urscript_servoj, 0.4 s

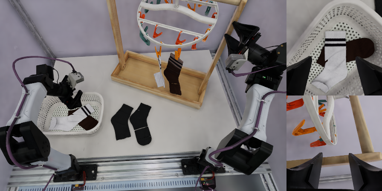R joints -33 78 76 25 -76 -68, 377 -362 478, 70 70 10, -9 -6 99, 51. L joints 10 90 75 -58 30 56, 329 305 149, 35 -45 -82, -78 -63 1, 85. Camera -126 -29 888, 52 -1 -85, -5 -100 -2
servoj([-0.5727, 1.3633, 1.3343, 0.4380, -1.3339, -1.1830]) # right
rq_move(102) # right
servoj([0.1799, 1.5652, 1.3169, -1.0202, 0.5286, 0.9808]) # left
rq_move(1) # left

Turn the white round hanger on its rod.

servoj([-0.5716, 1.3761, 1.3023, 0.3886, -1.3361, -1.2007]) # right
rq_move(100) # right
servoj([0.1773, 1.5646, 1.3143, -1.0116, 0.5245, 0.9732]) # left
rq_move(0) # left
